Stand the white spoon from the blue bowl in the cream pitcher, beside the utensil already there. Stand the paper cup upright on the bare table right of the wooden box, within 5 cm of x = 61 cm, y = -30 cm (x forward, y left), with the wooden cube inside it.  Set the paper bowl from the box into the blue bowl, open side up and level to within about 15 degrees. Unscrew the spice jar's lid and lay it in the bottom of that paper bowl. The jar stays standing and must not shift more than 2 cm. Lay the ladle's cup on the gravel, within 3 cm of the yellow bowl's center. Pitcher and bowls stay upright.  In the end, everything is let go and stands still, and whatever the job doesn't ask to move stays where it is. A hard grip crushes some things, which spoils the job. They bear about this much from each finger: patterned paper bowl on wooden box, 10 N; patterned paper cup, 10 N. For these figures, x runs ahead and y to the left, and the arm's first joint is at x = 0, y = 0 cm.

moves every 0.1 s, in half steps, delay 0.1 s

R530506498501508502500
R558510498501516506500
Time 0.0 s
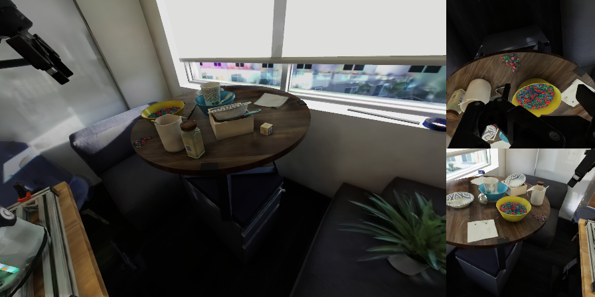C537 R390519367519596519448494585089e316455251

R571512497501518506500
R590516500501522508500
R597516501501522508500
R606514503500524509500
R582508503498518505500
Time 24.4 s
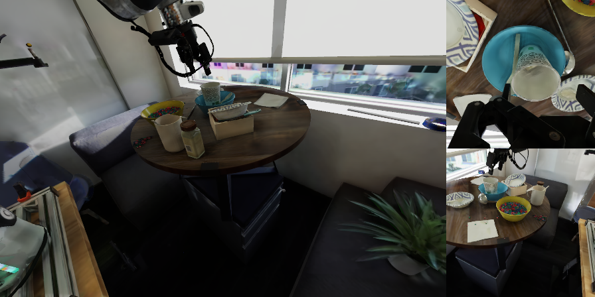C537 R475536419520596522427499569089e386443317

R474576466529500472500
R476572467530500469500
R481566471529502467500
R494556485518502477500
R500554504510502487500
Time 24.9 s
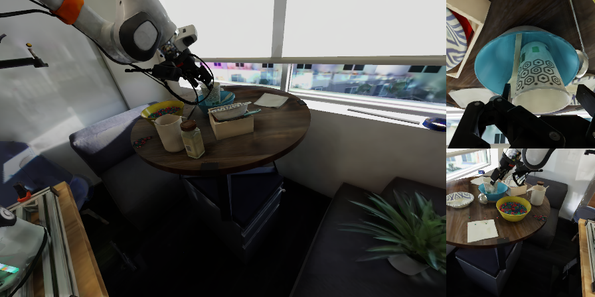C537 R475548418534586538427499568089e386443317

R508544523
R517536534
R527526541
R532518543
R529514540
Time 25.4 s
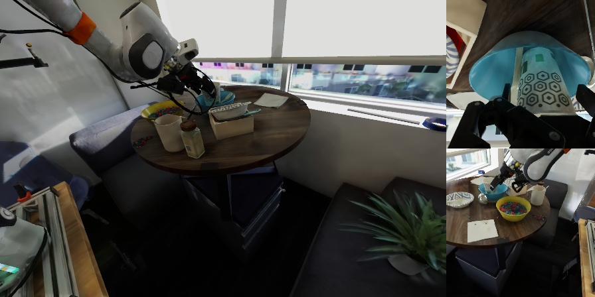C537 R477557420539582542427500568089e390447321

R524512533
R512510523
R506508515
R500506509498502501493
R498506505496502502493
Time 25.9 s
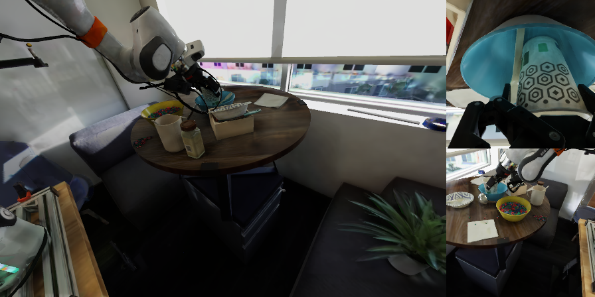C537 R481558424539581543427499568089e393450324

R495506504496502502495
R495506504
R497506503
hold
hold
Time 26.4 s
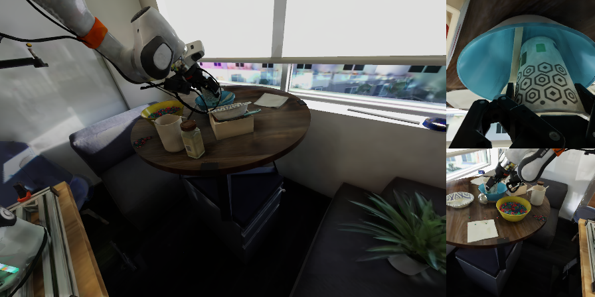C537 R481558425539582542427500569082e393450324

hold
hold
hold
R499482498
R497464499
R497434499
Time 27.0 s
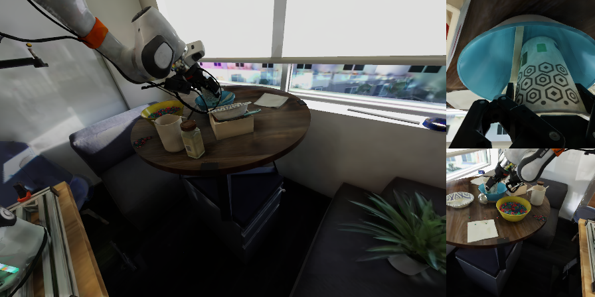C537 R481558425539582541428500569082e392450324

R494408496
R495376489
R496354480
R508354453501496502500
R518362427500492500500
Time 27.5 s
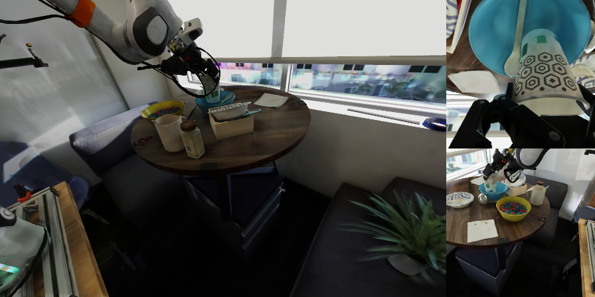C537 R483541425540582541429500570082e388446319

R526396410500488500500
R528424405498488501500
R525446408498488501500
R508470435497490499500
R507476436499490498500
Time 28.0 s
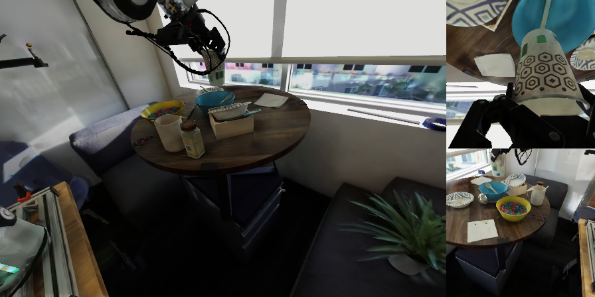C537 R492523411539582542427499569082e382440310

R509480431500488500500
R516476418500488500500
R511480432499490498500
R512482429499490498500
R513486426501490497500
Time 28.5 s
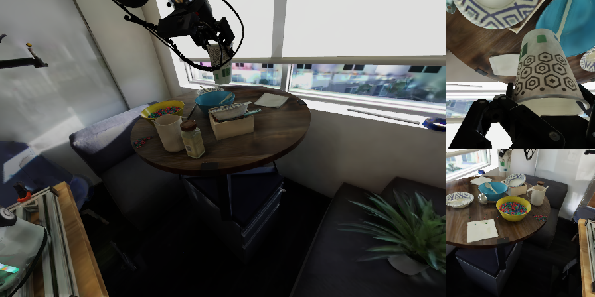C537 R497519400538582542426500567082e381438307

R519488415502488499500
R512490429501490497500
R515492425499490498500
R517494425501490497500
R522496416501490497500
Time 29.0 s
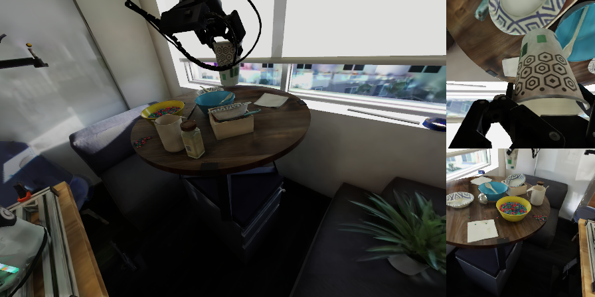C537 R503518389536582543424499565082e380438304

R517494434501492497500
R519494430501492497500
R522492431501490497500
R529492422503488497500
R523490439503490497500
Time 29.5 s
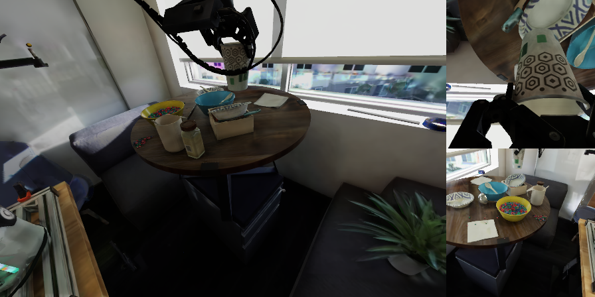C537 R508518376535583543422500563082e381437302

R527492438503490497500
R529496437504490498500
R536498427504488498500
R530500445505490496500
R534518448505490496500
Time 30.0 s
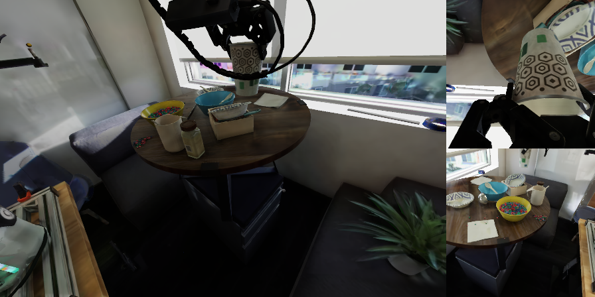C537 R514518361533583544421500561082e382438299

R534536452505488496500
R535546451505488496500
R528564464505488496500
R520578480505490496500
R512584497505490496500
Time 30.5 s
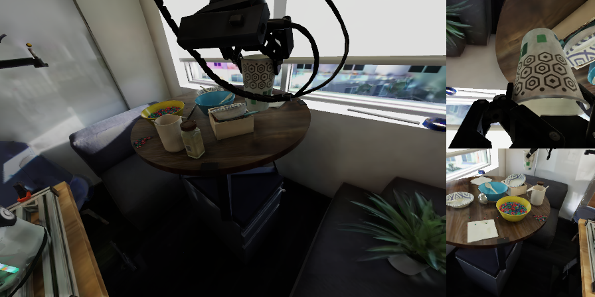C537 R519524351532583545419499558082e386439298

R511590504504494494500
R508592503503496492500
R505582502503498492500
R503576501501498493500
R503568497501498493500
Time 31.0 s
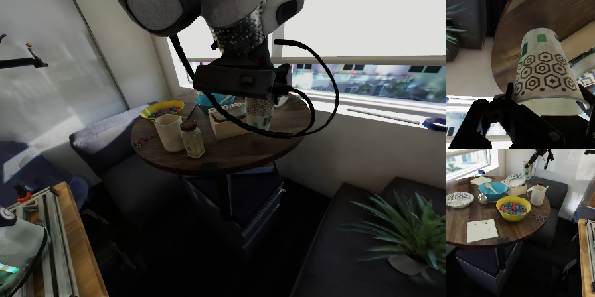C537 R520542351529583547417497556082e395443300

R503548497500498491500
R502542495502500490500
R502538495502500490500
R499528494503500492500
R499526492501498493500
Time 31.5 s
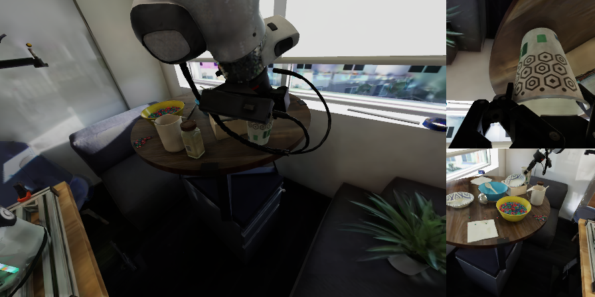C537 R520552352529583548417497555082e399446300

R500524491501498493500
R501522493501500493500
R501522493501500493500
R501516493500500491500
R501514493500500491500
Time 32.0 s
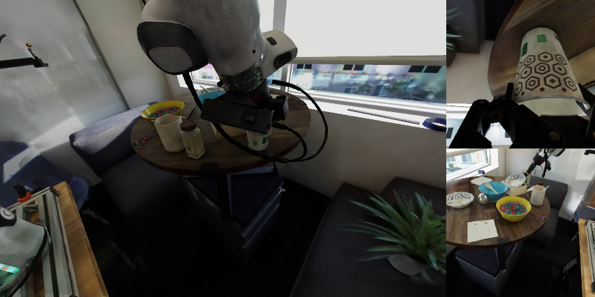C537 R520556352528583548417497555082e401447301

R501516493501500493500
R499520492501500493500
R499518492501500493500
R500514491501500493500
R500508491501500493500
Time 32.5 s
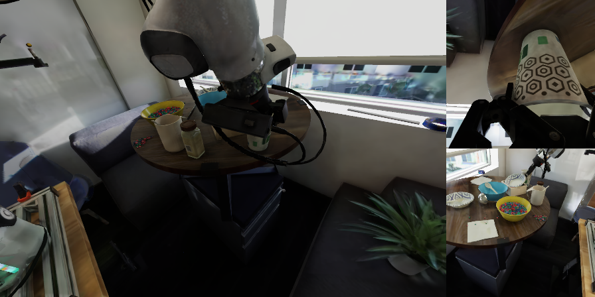C537 R520558352529583548417497555082e402448301

R500502491501500493500
R500502491501500493500
R500502491501500493500
R499504492499498494500
R497504493
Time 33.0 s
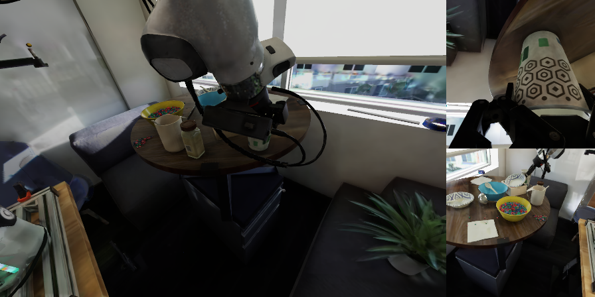C537 R521559351530582548417498556082e402448301

R497502497
hold
hold
R498496501
R498496501
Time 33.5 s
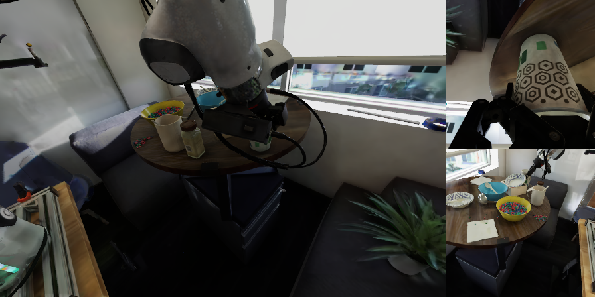C537 R520559351531582548416500555082e403448300

R498496501
R498496501
R498496501
R498496501
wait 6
R498502501500500500507
R498500501500500500507
R500500500500500500505
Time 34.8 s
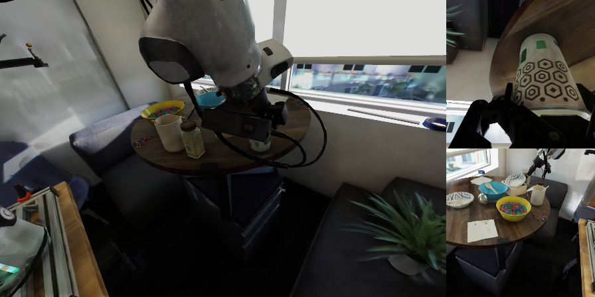C537 R520559351531582548416500555087e402448300

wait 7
R491500484
R484498468
R471486449
R462474434
R462432438
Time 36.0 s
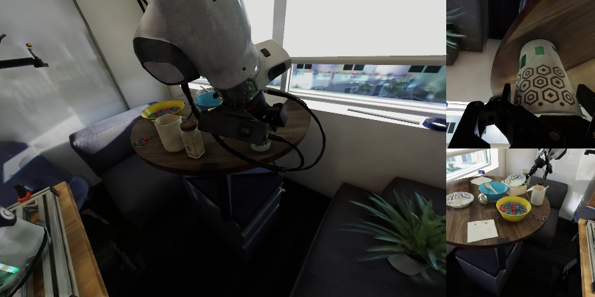C537 R519559347532582548417500555089e400446299

R465394450
R466376482499500503500
R466376506494500507500
R461418539489506514487
R459458564481508517487
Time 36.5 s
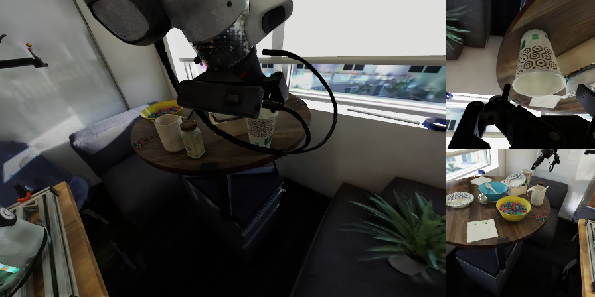C537 R514540343532582548417501555088e389440297

R463490575480510520490
R468508582480512520492
R475510581481512517493
R482506578483512516493
R488504582483512516490
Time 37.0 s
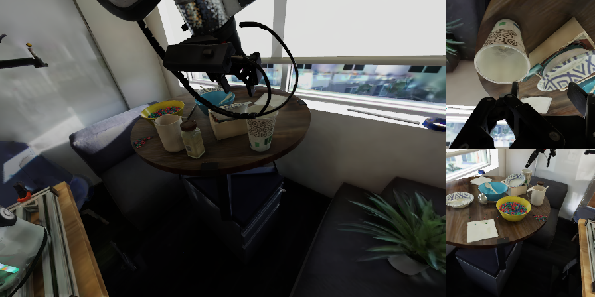C537 R507536356526589538419499558071e384438300

R492504585483512516492
R496508585482512514495
R498510589482512514493
R500512590482512514493
R502512589482512514494
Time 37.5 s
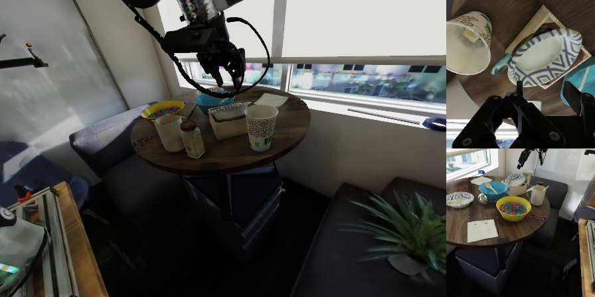C537 R499536374519594528422498562057e385440304

R504512588482512514492
R505514590480512515492
R504514588480514513494
R506518592480514513494
R506520592481512511494
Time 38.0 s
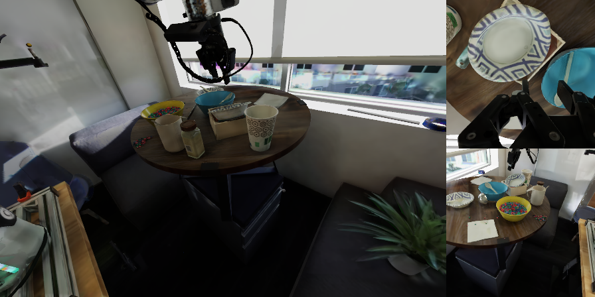C537 R494536391511598518425496566045e391444311

R509522590483512510495
R509526590483512510493
R509530590481514511493
R510530587480514509493
R515540579482512508500
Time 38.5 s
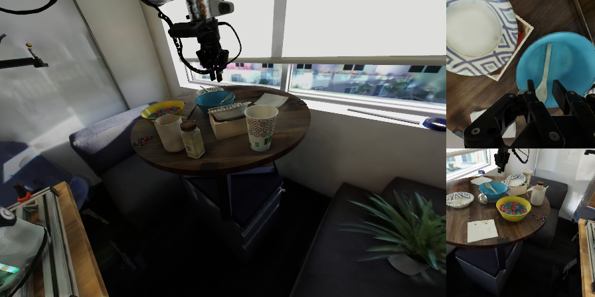C537 R488538408504599509427496569032e397452321

R519546564483512505500
R524548549486512504500
R526544534487510501500
R528540518489510500500
R529536507490508498500
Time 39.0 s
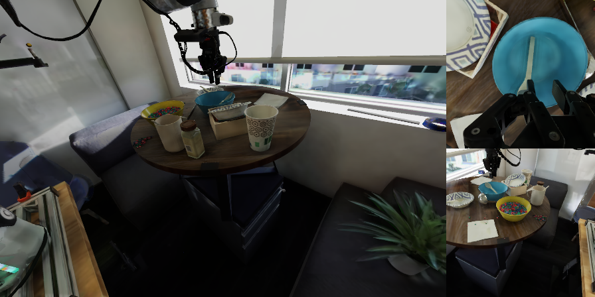C537 R486544419498600504429496571032e403461330

R528534499492508497500
R526532495494508496500
R524530494494508496500
R524528496493506494500
R524530496495506493500
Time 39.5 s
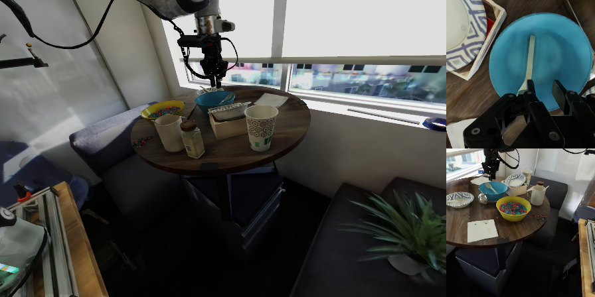C537 R486548420497600502430496571032e405465332

R524530496495506493500
R525526498495506493500
R524522496495506493500
R524518496495506493500
R525516498495506493500
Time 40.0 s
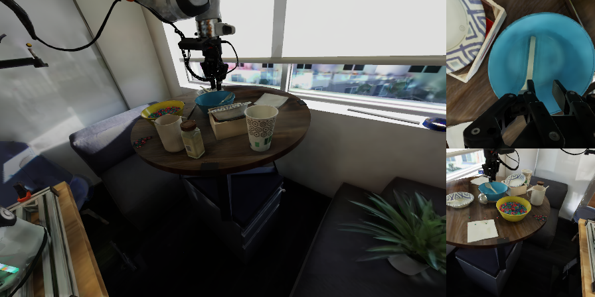C537 R486550420497600502430496571032e405466333

R525516498495506493500
R522514499498506495500
R516510502
R510506502
R504500500
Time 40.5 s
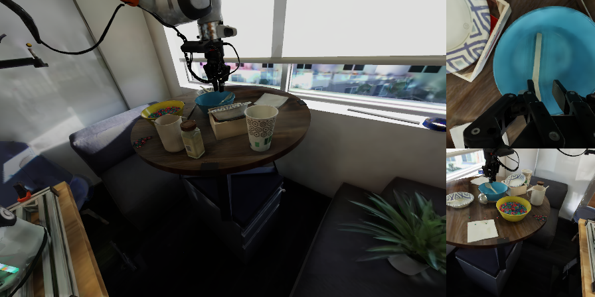C537 R489552420499600500431499573032e406467334

hold
R498496501
R497498499
R497500497
R497500497
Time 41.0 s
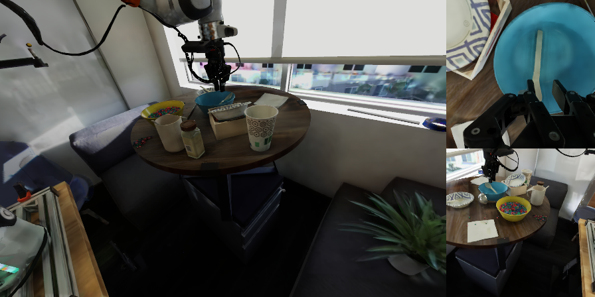C537 R490552420500600500432500573032e406468334

R497500497
R497500497
R497500497
R497500497
R497524497498506501500
R497550497498510501500
R497566499500512500500
R499574503500512500500
R499568503502510499500
R501560502502506499500
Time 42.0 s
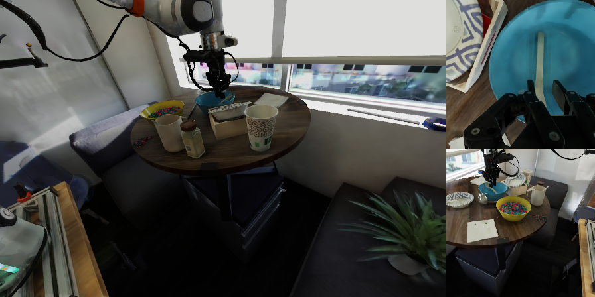C537 R489560420499600499436500577032e407469335

R501544502
R501534502
R499520503502502499468
R499510503502500499468
R499504503502500499471
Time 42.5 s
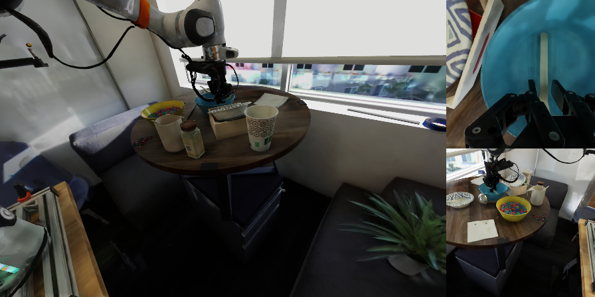C537 R489568420499600500437500578025e408472336

R501502502502500499480
R501502502502500499487
R501502502502500499487
R498502501502500499487
hold
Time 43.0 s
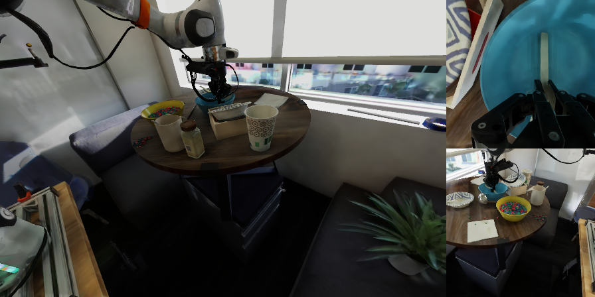C537 R489568420499600500437500578013e408472336

hold
R497502499
R497502497
R493468494
R487436490
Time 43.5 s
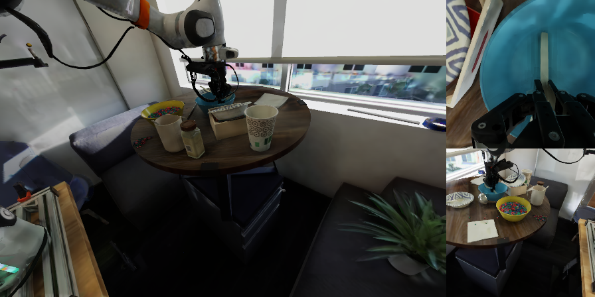C537 R490568420500600500437500578013e408471335

R484390488499502498490
R479354483499504498490
R476338476501514488490
R473336468506524478490
R462372445508530473490
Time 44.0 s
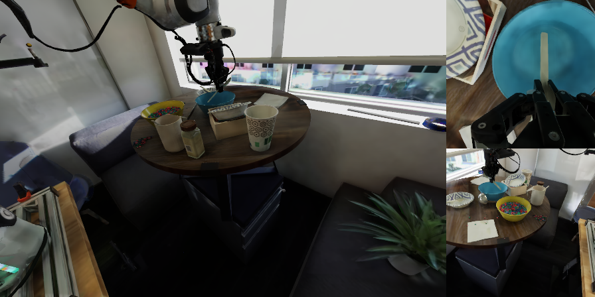C537 R490549420505600503440501580013e403463332

R457406423508532468490
R461450427503522477490
R456470417503522477490
R456478410504524474490
R461480423504522474490
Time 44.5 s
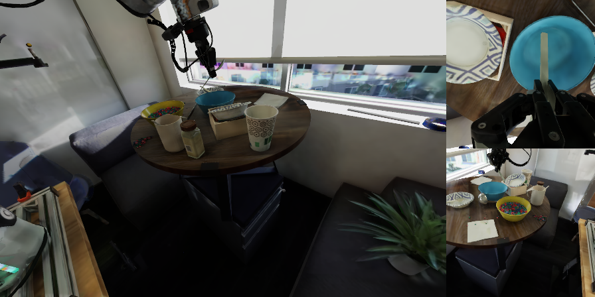C537 R485535411522597506455505589013e389447321

R456478415506522473490
R452474412506522473490
R453474409506522473490
R452474406508522473490
R451472404508522473490
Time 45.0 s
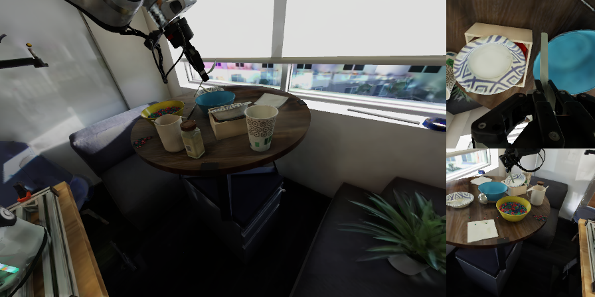C537 R479534396538592505470507595013e377438310

R454472407508522473490
R454470407509524470490
R458468405509524470490
R462466405509524470490
R467466405509524470490
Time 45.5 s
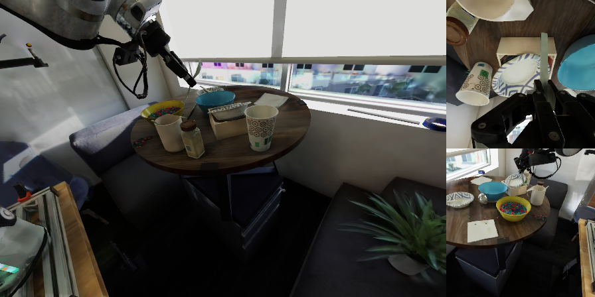C537 R471533380553585503485506599013e364433298

R473464414507522471490
R478464425506520473490
R487464440506516478490
R494464452504514479490
R500464461503512481490
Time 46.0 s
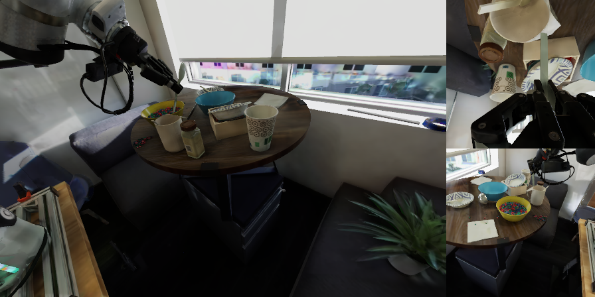C537 R464532366563578500498502600013e352433288

R505466467501510482490
R508466473500508485490
R512466477500508485490
R514466478498506486490
R515464480498506486490
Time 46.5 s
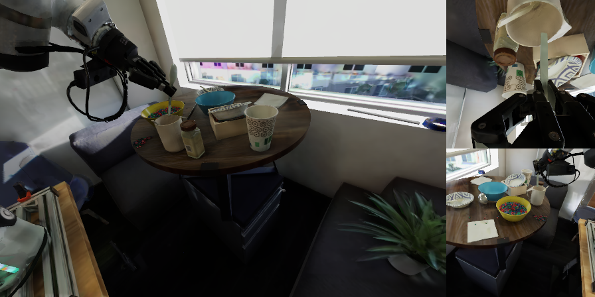C537 R461532361567574498502500600013e346433285

R515464480498506486490
R517464484499506487490
R519466489499504487490
R521466493497504488490
R523468497498504490490
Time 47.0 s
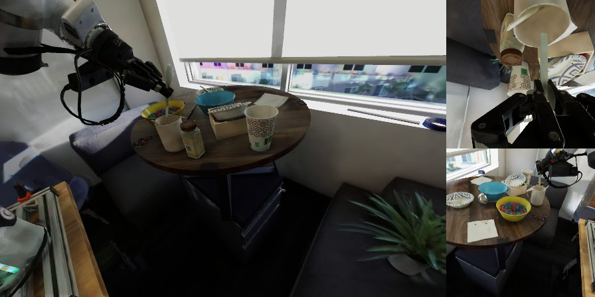C537 R459531358569572498505499600013e343434283

R524468500496502491490
R526468499496502491490
R524470500496502491490
R519476503498502495490
R512486501
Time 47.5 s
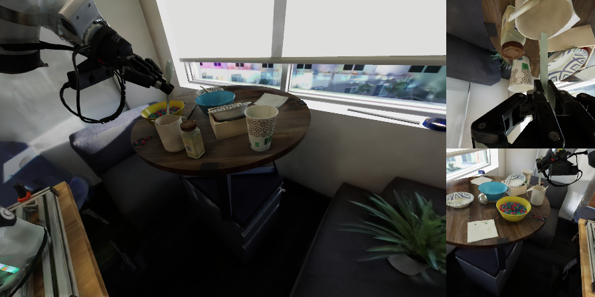C537 R461528357571570497505499600013e341434284

R507494501
hold
R500504500
R498506501
R499506503
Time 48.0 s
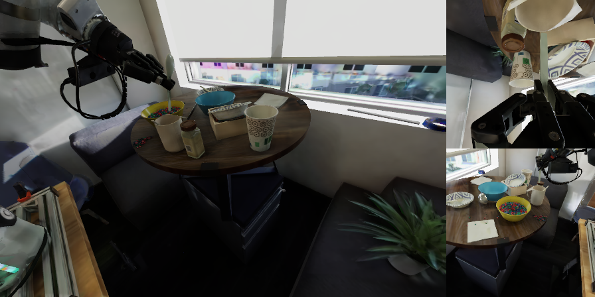C537 R462526357572569496506500600013e341434284

R499506503
R499506503
R499502503
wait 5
R486524504500504500490
R476546506500506500490
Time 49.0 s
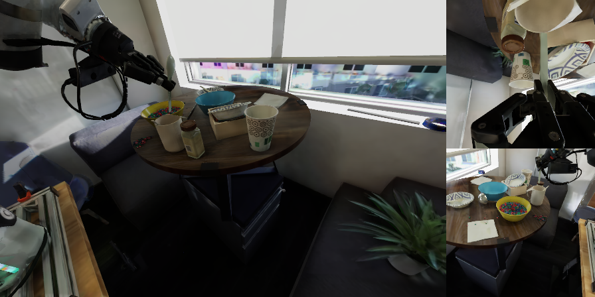C537 R462527357572569496506500600013e342434285

R468572506500506500490
R464588503
R474572496
R476570491
R478568490
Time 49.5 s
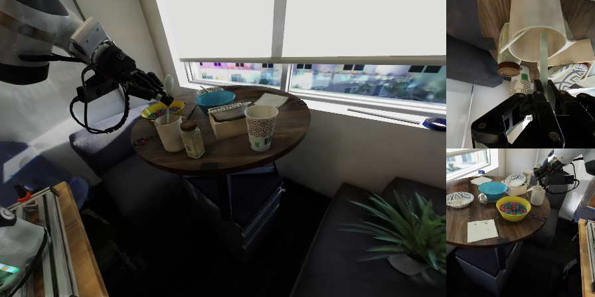C537 R457539360571570494508501600013e346433289

R479564492
R479562492
R484548494
R490538491
R494524492
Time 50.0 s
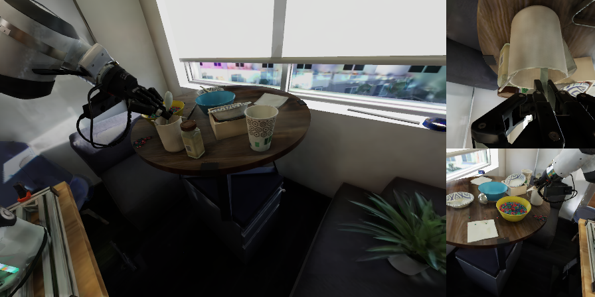C537 R453549360571570493508501600013e350433292

R498514490
R500508489502502499514
R500504489502502499512
R500504489504502498512
R499502492
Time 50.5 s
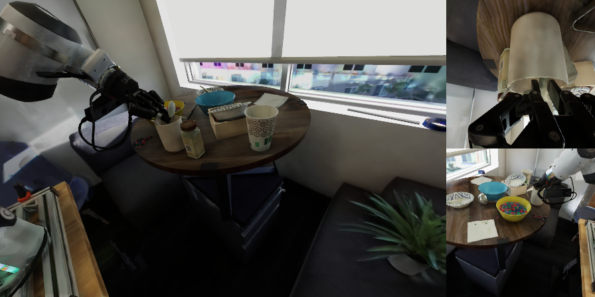C537 R453551360571570493509501600021e351433294

R498502495
R497500497
R496498500
hold
R498496501
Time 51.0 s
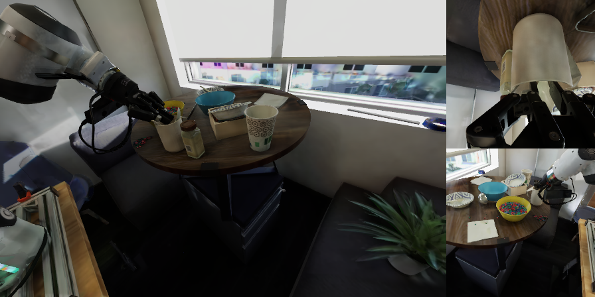C537 R453551359571570493510500600025e351433294

R500496500
hold
R485476500
R468454501
R451426504499500503500
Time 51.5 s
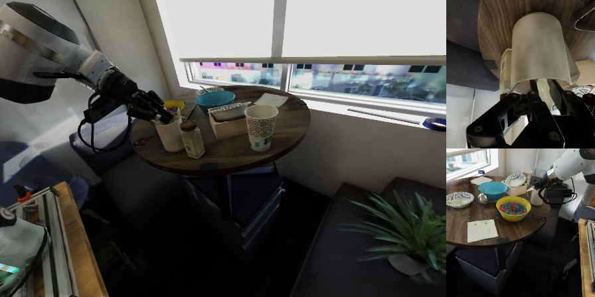C537 R452550359572569494510499600025e349433292

R441404504497498503500
R479412496495496513500
R520428485494496522500
R531462482494496522500
R556488484495496528500
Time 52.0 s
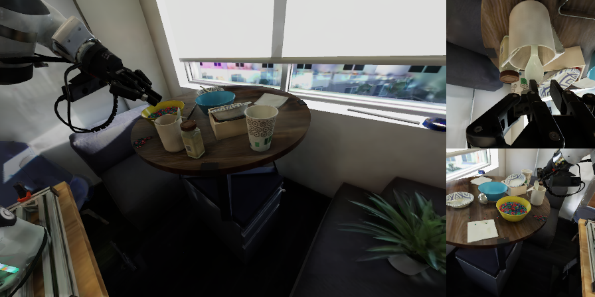C537 R449535360569572496509497600025e339435283

R568504496498496534500
R577512505499494538500
R590516510498492540500
R598522513498492540500
R595524517497492538500
